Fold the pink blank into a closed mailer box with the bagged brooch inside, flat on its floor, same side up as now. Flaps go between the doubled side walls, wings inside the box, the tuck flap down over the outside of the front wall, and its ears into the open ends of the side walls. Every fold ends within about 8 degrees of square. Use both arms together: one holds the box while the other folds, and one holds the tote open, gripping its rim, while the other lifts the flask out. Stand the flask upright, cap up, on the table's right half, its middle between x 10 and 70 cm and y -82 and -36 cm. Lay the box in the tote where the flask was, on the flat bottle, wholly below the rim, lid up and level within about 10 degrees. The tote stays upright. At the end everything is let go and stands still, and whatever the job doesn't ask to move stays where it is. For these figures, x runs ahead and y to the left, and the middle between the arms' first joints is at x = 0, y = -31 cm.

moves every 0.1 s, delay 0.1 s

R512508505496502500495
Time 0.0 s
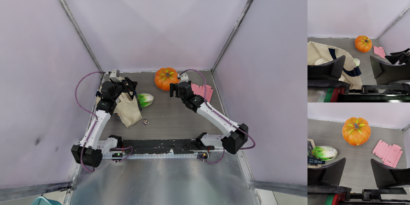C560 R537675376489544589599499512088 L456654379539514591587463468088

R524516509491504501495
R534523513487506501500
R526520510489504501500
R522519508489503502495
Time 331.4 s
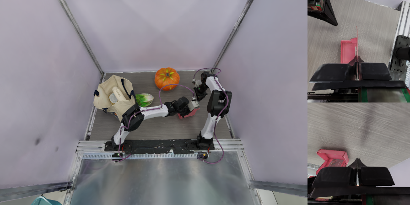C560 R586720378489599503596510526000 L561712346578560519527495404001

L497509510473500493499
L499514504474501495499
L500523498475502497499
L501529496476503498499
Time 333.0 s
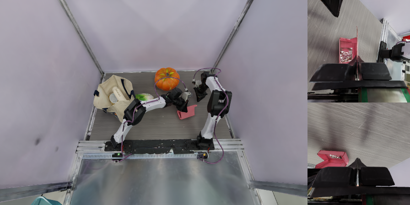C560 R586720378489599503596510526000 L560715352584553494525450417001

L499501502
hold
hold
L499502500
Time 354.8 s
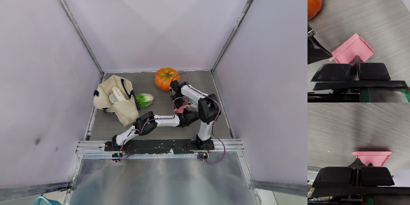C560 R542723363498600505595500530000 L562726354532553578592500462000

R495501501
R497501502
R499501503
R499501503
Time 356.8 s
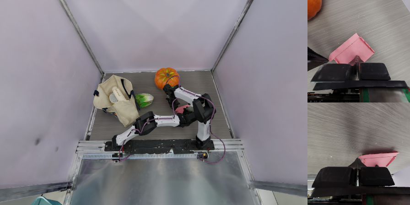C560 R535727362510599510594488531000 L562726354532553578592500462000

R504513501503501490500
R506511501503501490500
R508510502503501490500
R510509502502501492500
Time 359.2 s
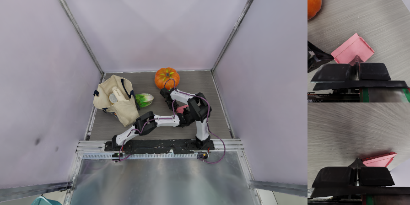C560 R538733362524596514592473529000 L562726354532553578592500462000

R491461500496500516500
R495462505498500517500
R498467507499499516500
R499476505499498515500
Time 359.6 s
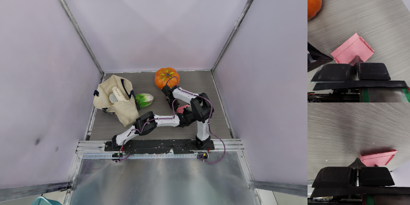C560 R538728362516598509594482528000 L562726354532553578592500462000

R498481504498497514500
R498483503498496515500
R498483503498496515500
R496484502500496513500
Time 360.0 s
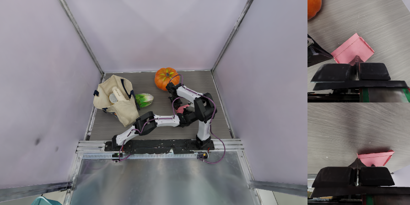C560 R541726363508599506596490527000 L562726354532553578592500462000

R493486501500496510500
R491488499501496508500
R491489499501496507500
R492489500501497506500
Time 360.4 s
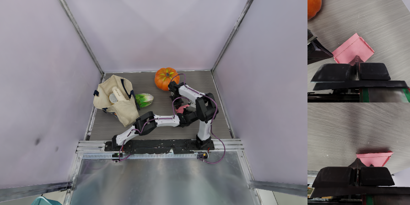C560 R541725364504600505596495528000 L562726354532553578592500462000

R493489500502497506500
R494489500502498505500
R495491501502498504500
R497496501
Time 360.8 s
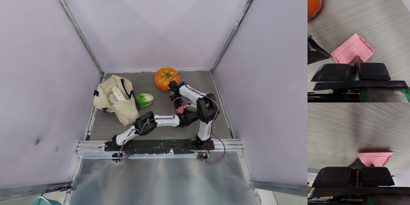C560 R540723364500600507596498529000 L562726354532553578592500462000

hold
hold
hold
hold
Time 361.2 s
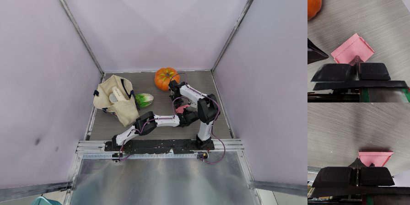C560 R539722363498600507595500530000 L562726354532553578592500462000

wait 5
R494506497501501493500
R487510495504501486500
R488518496505501482500
R490520498507501482500
R498514504507503486500
R504511509508504488500
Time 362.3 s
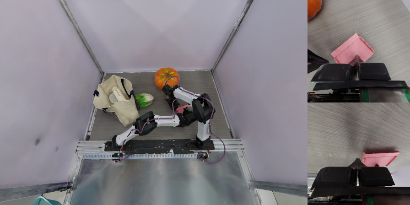C560 R535728360511599507593487534000 L562726354532553578592500462000

R505511509507504490500
R505512508507503490500
R503512506506503491500
R504509505505502493500
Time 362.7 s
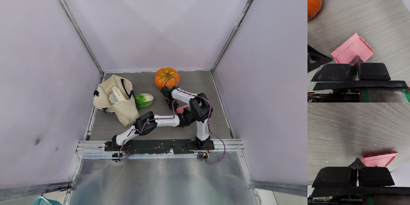C560 R536731362519598511593479531000 L562726354532553578592500462000

R507508504504502495500
R509506504504502496500
R511505504503502496500
R509503503503501496500
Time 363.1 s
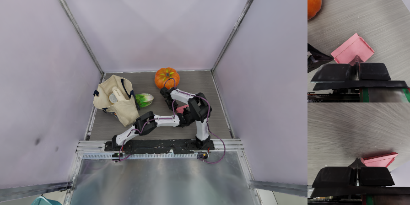C560 R536732362521597513592476531000 L562726354532553578592500462000

R507501503503501497500
R507501503502501497500
R507501502502501497500
R507500502502501497500
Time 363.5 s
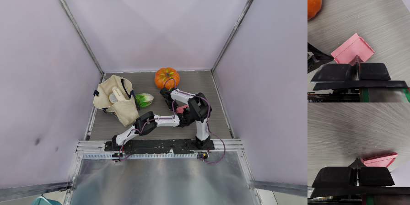C560 R537733362521597514592476531000 L562726354532553578592500462000

R507500502502501497500
R507500502502501497500
R505500502
R503499502
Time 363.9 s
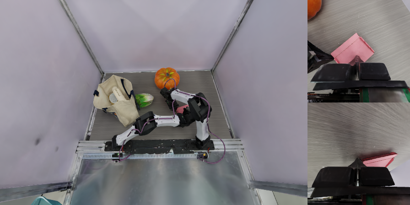C560 R538733362523596514592473530000 L562726354532553578592500462000

hold
hold
hold
hold
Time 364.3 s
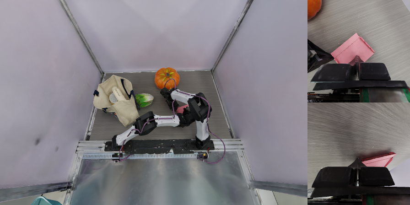C560 R539733363524596515591472530000 L562726354532553578592500462000

hold
R496498498
R492496497
R491483497497500508500
R491469497495500515500
R498464501493500523500
R504462506492500528500
R501472505494498523500
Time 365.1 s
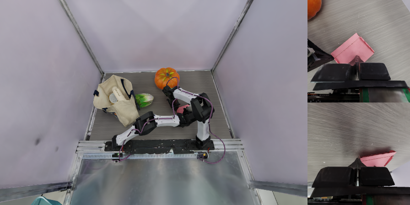C560 R539729363514598511595483527000 L562726354532553578592500462000

R498483501495496514500
R488490497497494509500
R484492496498493507500
R485492497499494506500
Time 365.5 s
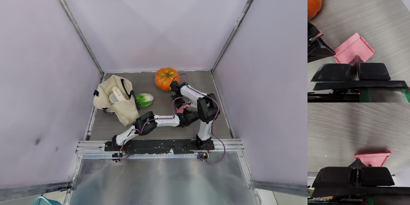C560 R544725365504600508597495525000 L562726354532553578592500462000

R486492498499495506500
R488492499499496505500
R492493501500498503500
R496495501
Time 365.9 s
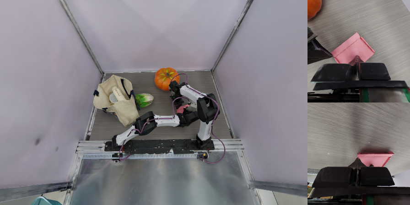C560 R541724364500600506596499529000 L562726354532553578592500462000

R499498500
hold
hold
hold
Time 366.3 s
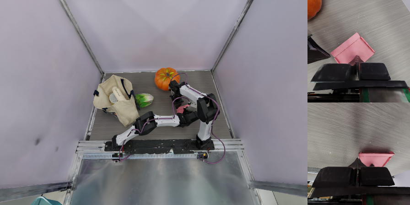C560 R540723364499600506596499530000 L562726354532553578592500462000

hold
R499500507499500499517
R497502513496500499517
R495504517494500498533
R497513516490500496519
R502518505488500495513
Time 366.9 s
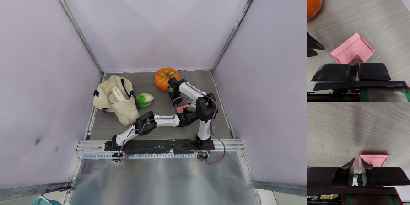C560 R537720369497600508595500530027 L562726354532553578592500462000

R505516497490501496500
R506512493493501497500
R506510494495501498500
R505510496495501499500
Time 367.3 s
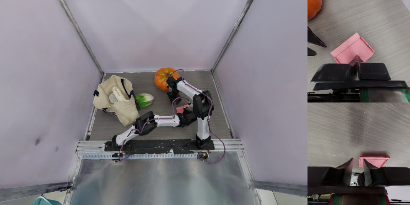C560 R537721370500600502595499531034 L562726354532553578592500462000

R505511497496501499500
R505510497496501499500
R504510498497500498500
R504508498
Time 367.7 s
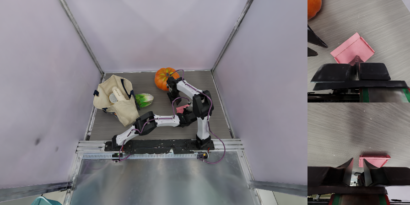C560 R537722370500600501595500530034 L562726354532553578592500462000

R502505498
R502502499
hold
hold
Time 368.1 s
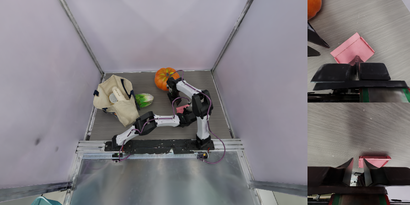C560 R538724370501600499595499530034 L562726354532553578592500462000

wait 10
R502503500502501502500
R503505500505501503500
R502511502505501503500
R498510508508500503500
R493507514510499504500
